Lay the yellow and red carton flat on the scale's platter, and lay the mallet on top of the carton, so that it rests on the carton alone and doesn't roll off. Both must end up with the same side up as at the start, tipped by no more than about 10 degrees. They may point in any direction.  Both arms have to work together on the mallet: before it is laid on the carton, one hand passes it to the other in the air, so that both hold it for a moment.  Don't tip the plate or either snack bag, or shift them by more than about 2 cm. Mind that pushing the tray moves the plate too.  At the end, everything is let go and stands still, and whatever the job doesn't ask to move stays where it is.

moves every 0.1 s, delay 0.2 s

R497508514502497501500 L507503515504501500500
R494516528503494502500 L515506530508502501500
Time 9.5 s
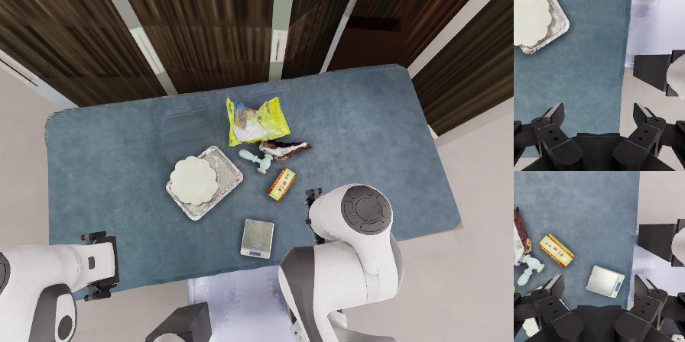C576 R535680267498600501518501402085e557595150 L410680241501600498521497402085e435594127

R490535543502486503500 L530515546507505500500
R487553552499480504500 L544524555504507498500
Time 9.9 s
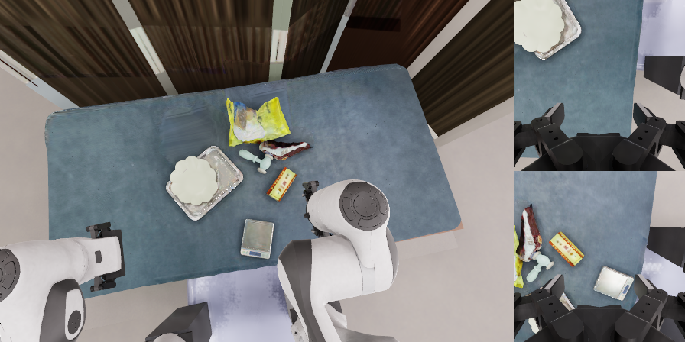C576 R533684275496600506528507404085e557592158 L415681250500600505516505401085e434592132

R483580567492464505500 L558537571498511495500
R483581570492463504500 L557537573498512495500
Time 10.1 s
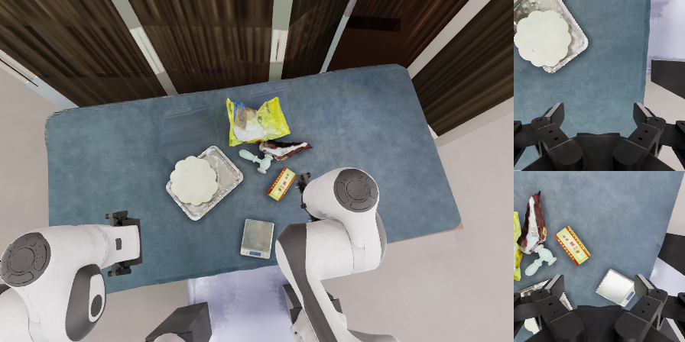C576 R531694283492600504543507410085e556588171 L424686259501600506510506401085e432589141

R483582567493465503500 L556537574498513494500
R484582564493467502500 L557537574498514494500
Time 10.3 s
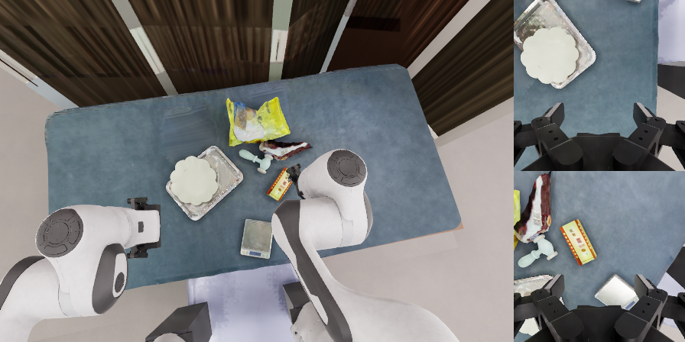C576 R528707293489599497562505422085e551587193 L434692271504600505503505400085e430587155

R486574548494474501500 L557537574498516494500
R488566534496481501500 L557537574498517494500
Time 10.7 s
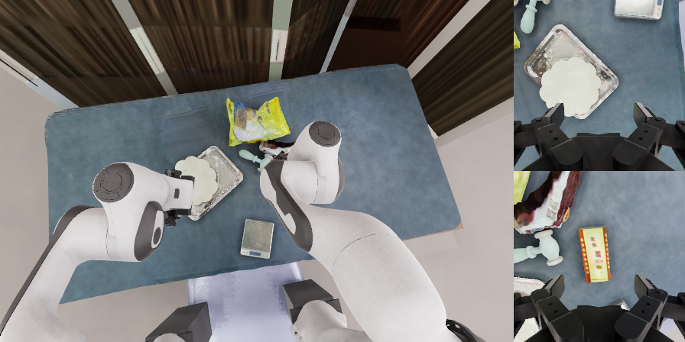C576 R526726305490599490578502438085e543593216 L448700287507600503489504401085e430588177

R494511498496496502500 L557542566495517494461
R495502498497497502500 L556544561492517494461
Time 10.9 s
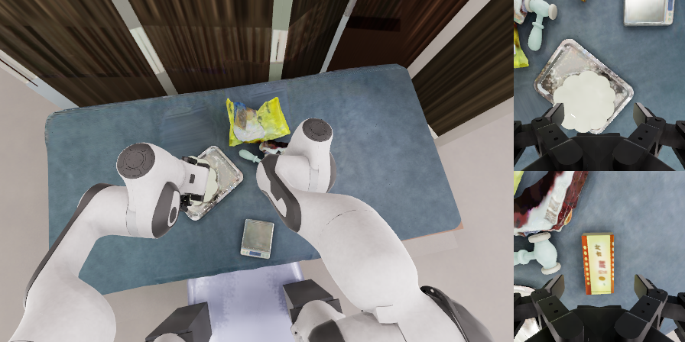C576 R525732306490599487581500441085e541595222 L456705297510599502481503402085e431592189

R496499498498498502500 L555545559491516495464
R496499498498499502500 L553545559491515496474
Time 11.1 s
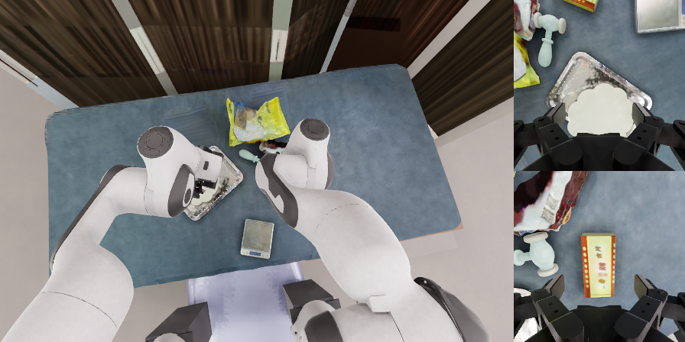C576 R525733306490599486582500442085e541596223 L467712307514599497471502404068e433599204

R496500497 L551545561494514497483
R497500497 L549546562495513498493
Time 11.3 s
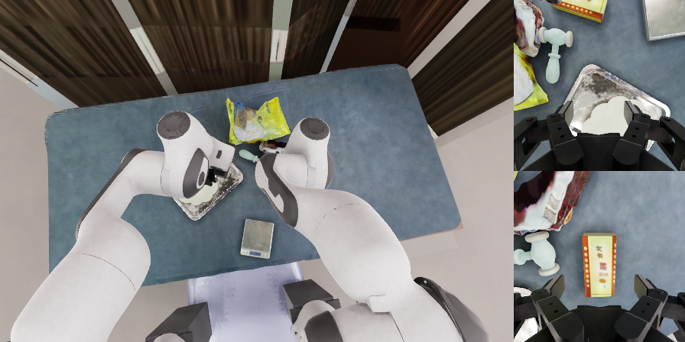C576 R525733306490599486582500442085e541596223 L473717312515599494466499406053e434604211

R497501498 L540544555499510498500
R498501499 L532542548502507498500
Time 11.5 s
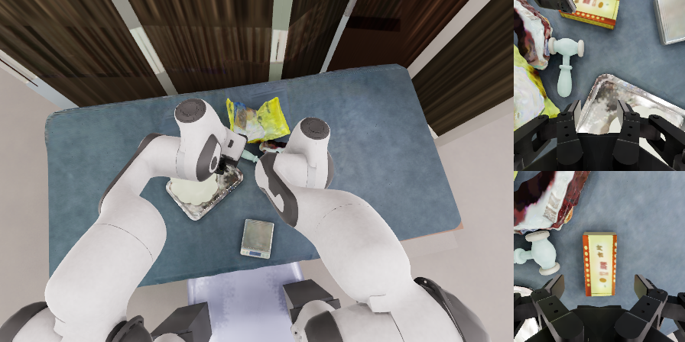C576 R524733305489598485582500442085e541596223 L480723320516598491460498408046e437613221

L518529532501505499500
L508516520501503500500
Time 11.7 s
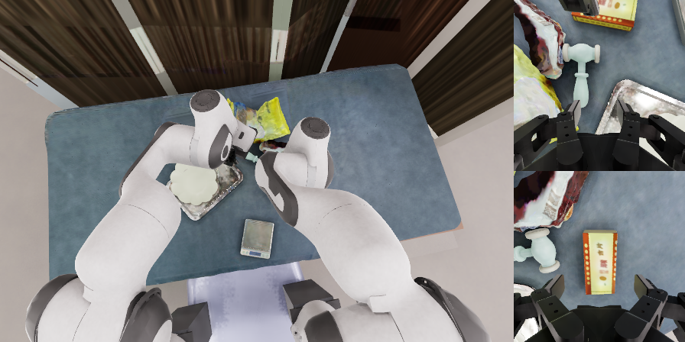C576 R524732305489598484582500443085e541596223 L487730328518598491457500410046e440623228

L502505512
L500499506
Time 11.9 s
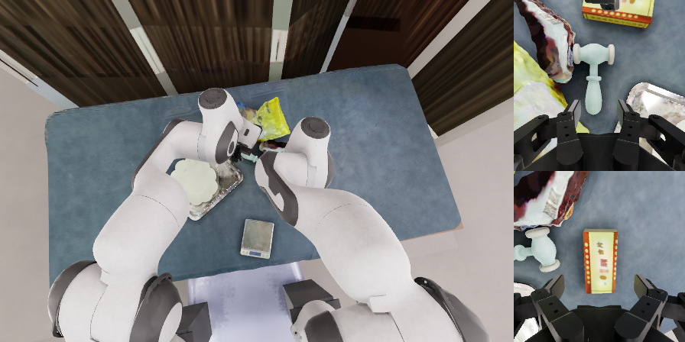C576 R524732305489598484582500443085e541596223 L488733330518598491456500410046e440626230

L500498503
hold
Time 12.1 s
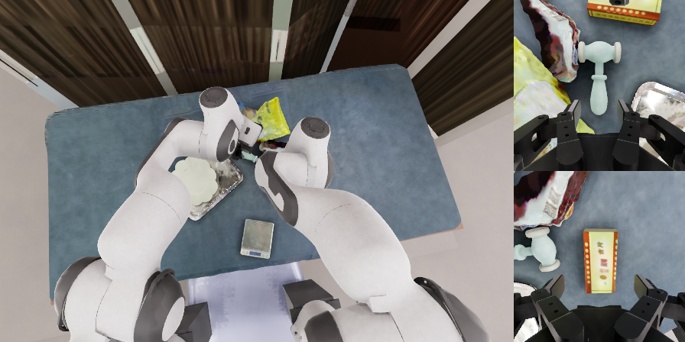C576 R524732305489598484582500443085e541596223 L488733332518598492456501410046e441628231

hold
L500503499
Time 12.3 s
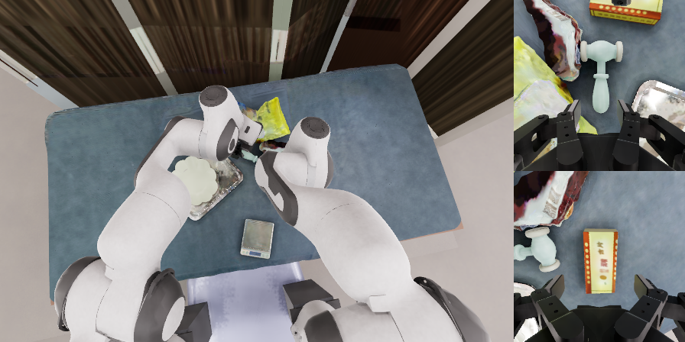C576 R524733305489598484582500443085e541596224 L488732332518598492456501410046e441628231

L501503499
L500502500
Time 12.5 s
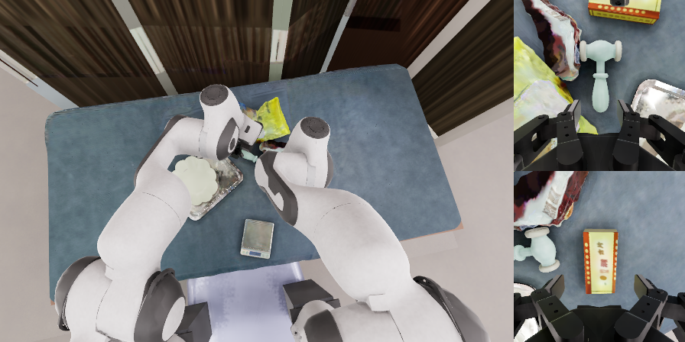C576 R524733305489598484582500443085e541596224 L488733332517598492455500411046e441628231

L500501500
hold
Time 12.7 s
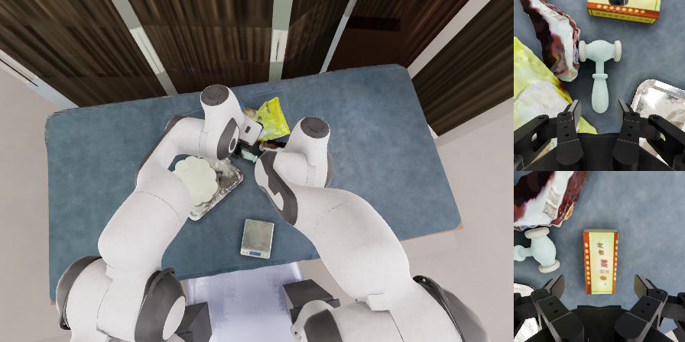C576 R524733305489598484582500443085e541596224 L488733332517598491455500411046e441629231

hold
hold
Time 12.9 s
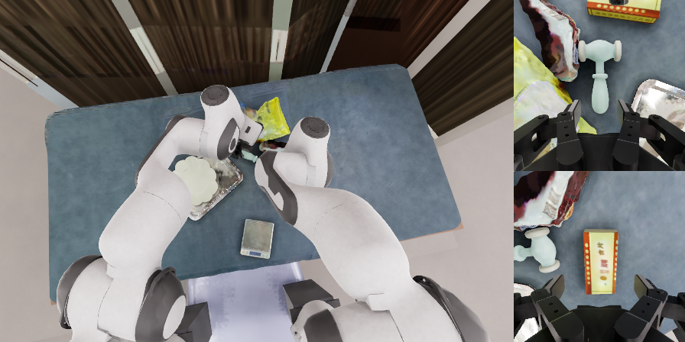C576 R524733305489598484582500443085e541596224 L488733332517598491455500411046e441629232

R500512503502500500500 L503510503502499499500
R499524505505501499500 L507521506504499499500
R498537503505501499500 L509533504504498499500
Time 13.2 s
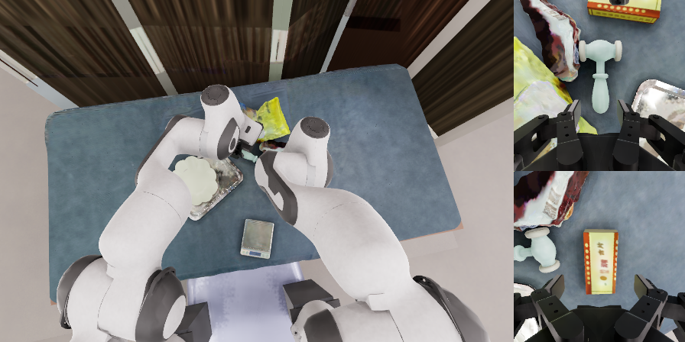C576 R524733305489598484582500443085e540597224 L488733332517598491455500411046e441629232

R497547497503501499500 L511543502504498499500
R498543494 L509539501503498499500
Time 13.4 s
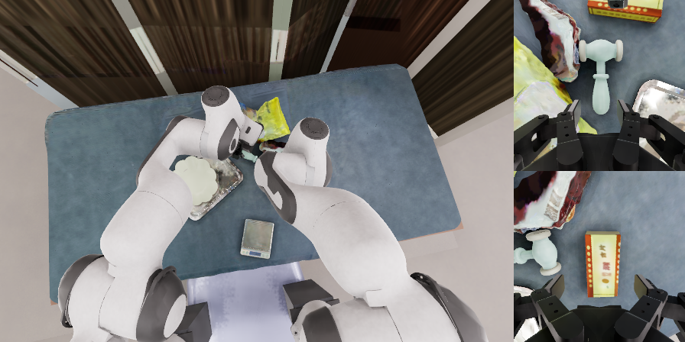C576 R523738306489598487581502442085e539598227 L490738332518598492455501411046e441631233

R500534495 L506531501503498500500
R501520492500500500500 L501519497501499501500
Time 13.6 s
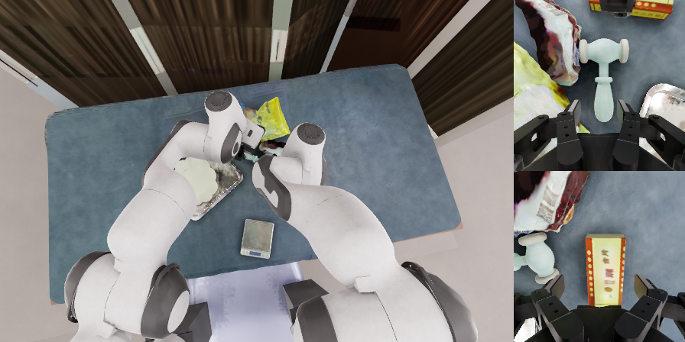C576 R522745305489598486581501442085e538601231 L491744332518598492455502411046e442634234

R501509490498499500500 L498512493499499501500
R501502492 L497510494
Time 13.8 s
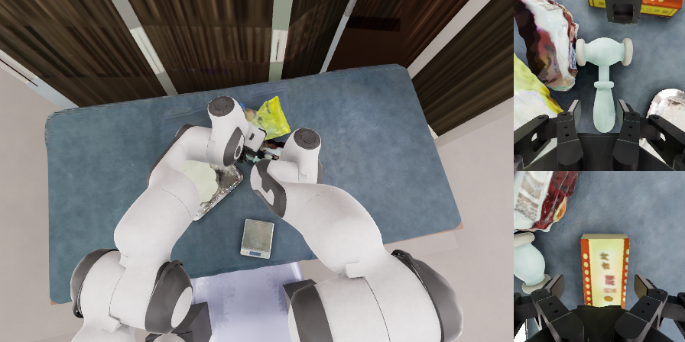C576 R522749304489598485581500442085e537602233 L492746331518598492454501411046e442635234

R502499495 L497509495
R502498495 L496508496
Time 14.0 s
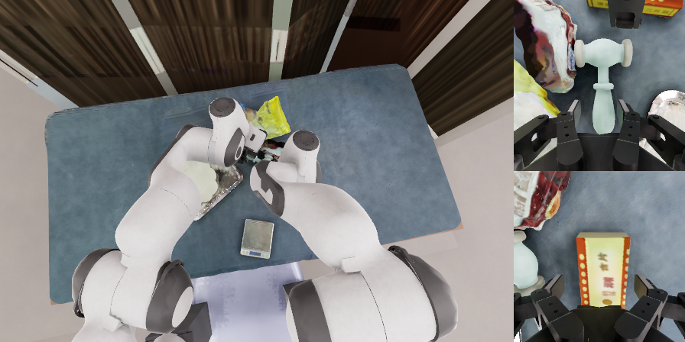C576 R522749303489598485581500442085e537603233 L492746331518598492454501411046e443635234

R503498495 L496507496
R503498495 L496506497
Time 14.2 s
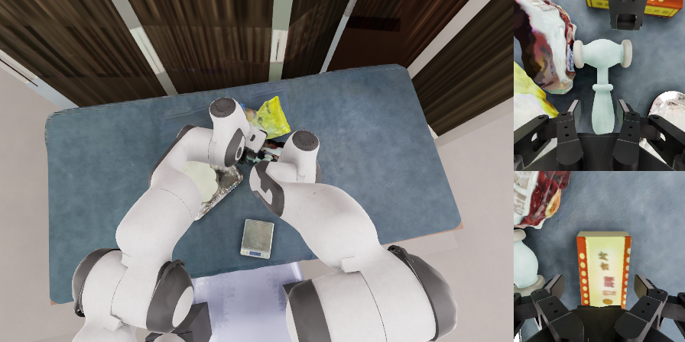C576 R521749303489598484581500442085e537603233 L492747331518598492454501411046e443635234

R503498495 L496506497
R503498496 L496505497
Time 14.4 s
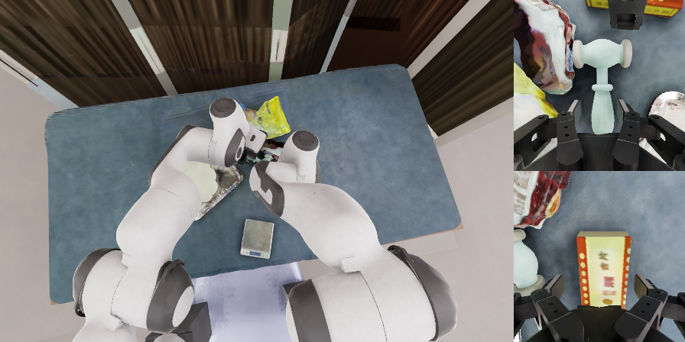C576 R522750303489598484582500442085e537603233 L492747330518598491454501411046e443635234

R502498496 L496504498
R501497497 L496503500
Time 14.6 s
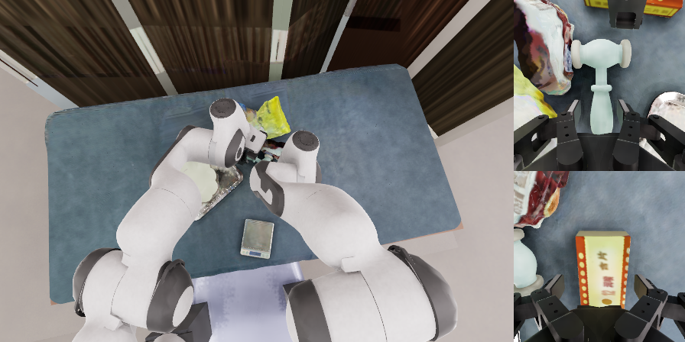C576 R522750303489598484582500442085e537603233 L492748330518598491454500411046e443635234

R501497498 L497501502
R500496499 L498499503
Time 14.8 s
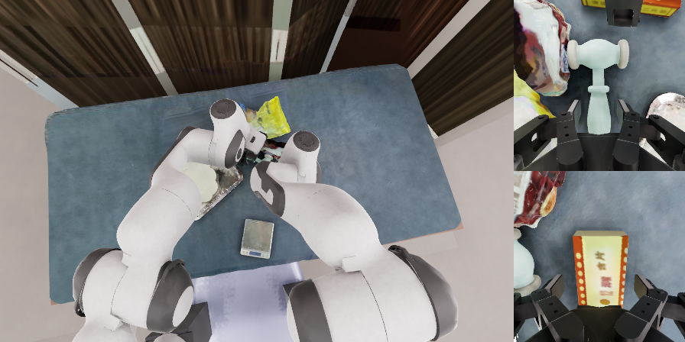C576 R522750302489598484582499442085e537603233 L492748329518598490454499411046e443635234

R500497500 L499499503
R500498500 L499498502
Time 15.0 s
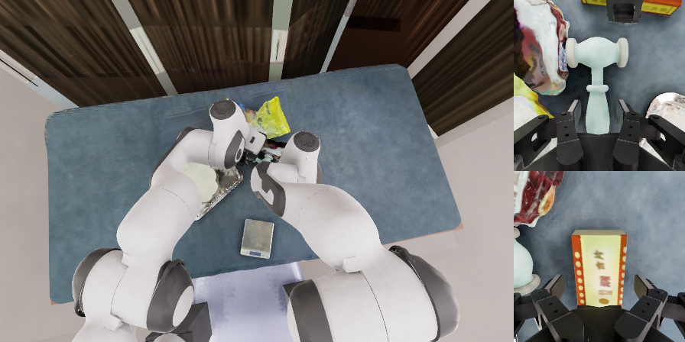C576 R522750302489598484582500442085e537602233 L491749329517598491455500411046e443635234

L500499500
L500499500
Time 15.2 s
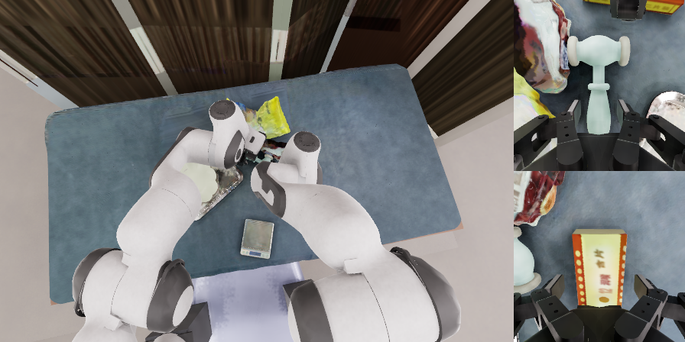C576 R522749302489598484582500442085e537602232 L491749330518598491455500411046e443635234

hold
hold
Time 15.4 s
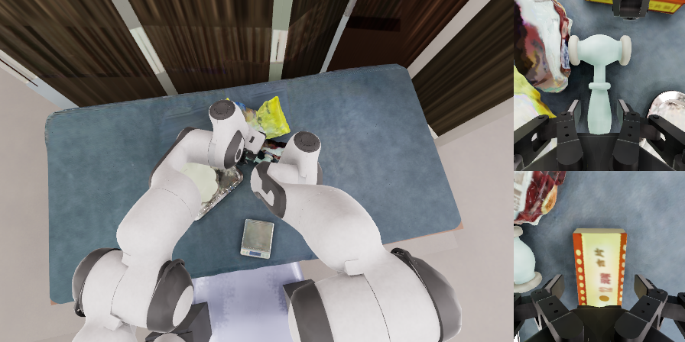C576 R522749302489598484582500443085e537602232 L491749330518598492455500410046e442635234

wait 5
R501501501500501500460 L500499499500500500460
R500501501500501500460 L500499499500500500460
R500501501500501500460 L500499499500500500460
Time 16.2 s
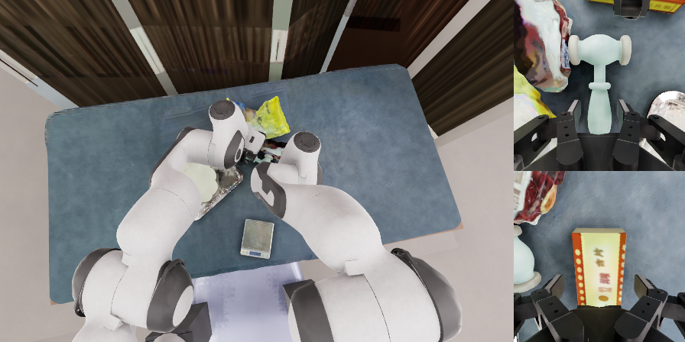C576 R522749302489598484582500443077e537602232 L491749330518598492455500410038e442635234

R500501501500501500460 L500498499500500500467
R499501500500500500460 L501498499500500500473
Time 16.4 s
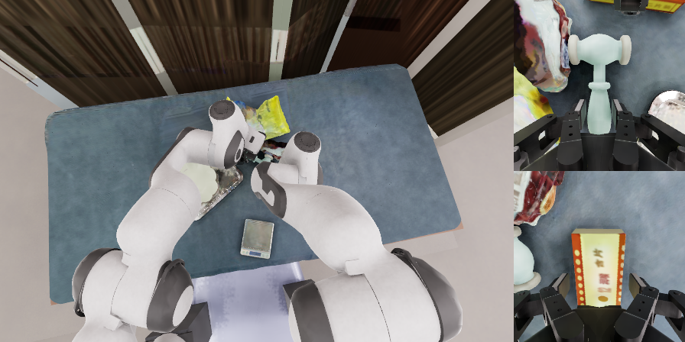C576 R522749302489598484582500442064e537602232 L491749330517598492455500410027e442635234

R499501500500500500460 L501498499500500500473
R499501500500500500460 L501498499500500500473
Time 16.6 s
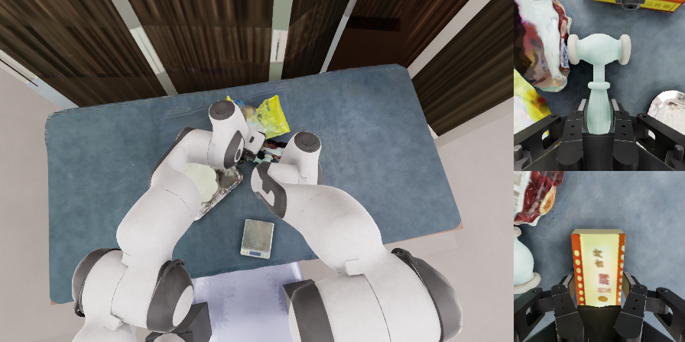C576 R522749302489598484582500442046e537602232 L491749330517598492455500410027e442635234

R499502500500500500460 L501498500
R499502500500500500460 L501498500
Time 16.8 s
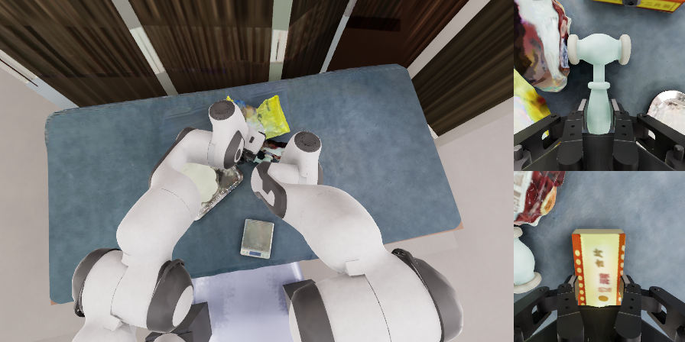C576 R522749302489598484582500442045e538602232 L491749330517598492455500410027e442635234

R499502500500500500460 L501498500
hold
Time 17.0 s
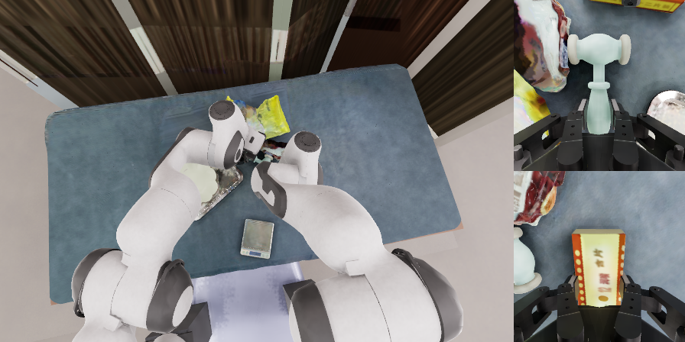C576 R522749302489598484582500442045e538602232 L491748330517598492456500410027e442635234

hold
hold
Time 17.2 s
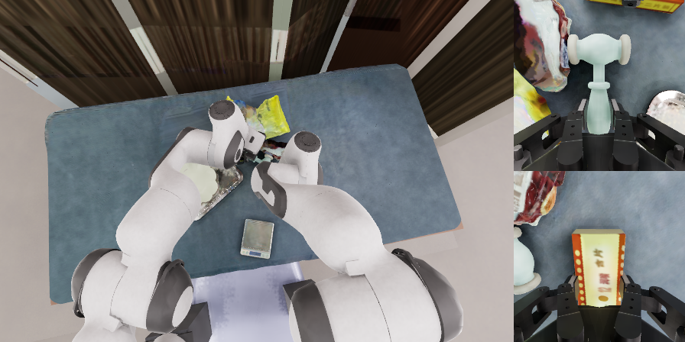C576 R522749302489598484582500442045e538602232 L491748330517598492456500410027e442635234

hold
R499490494498500500490
R498478488496500500490
R490460472496504500490
R484442461497508500490
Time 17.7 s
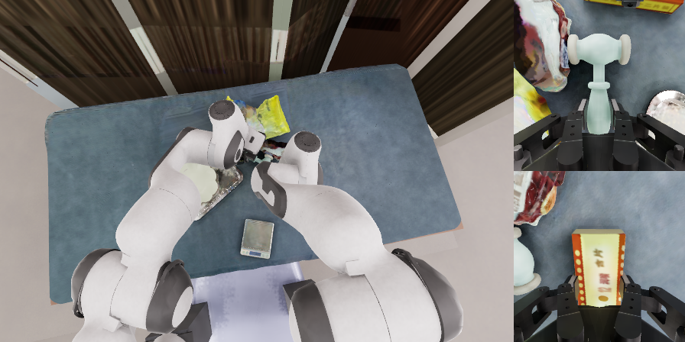C576 R522748300489598482582499442045e538601231 L491748330517598492456500410027e442634234

R474438450502514500490
R466440442507519500490
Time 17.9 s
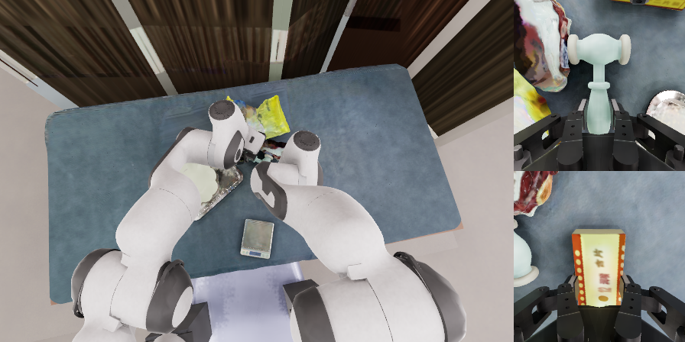C576 R520744298488597481580498440045e538599228 L491748330517598492456500410027e442634234

R461455428508522500490
R460469420508524500490
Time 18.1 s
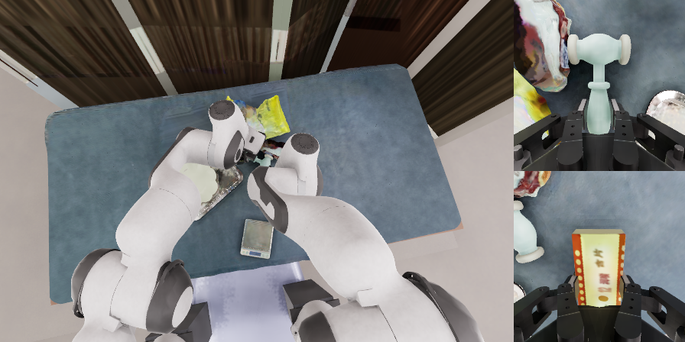C576 R513735290487598484573499431045e540593216 L491748330517598492456500410027e442634234

R463491415505522501490
R465508416504521502490
